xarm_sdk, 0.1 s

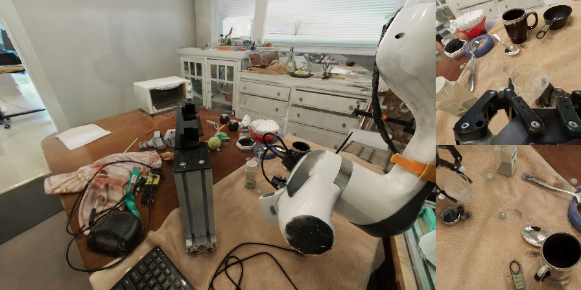R 415 17 76, 19 -86 -48, -96 -5 -28, 47. Camera 380 529 511, 45 -72 -52, -85 -52 -1
arm.set_servo_cartesian([415.5, 17.4, 76.2, -149.5, -56.2, -113.1])
arm.set_gripper_position(457)

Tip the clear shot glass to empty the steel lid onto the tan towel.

arm.set_servo_cartesian([423.9, 39.1, 69.3, -163.5, -62.1, -97.4])
arm.set_gripper_position(71)
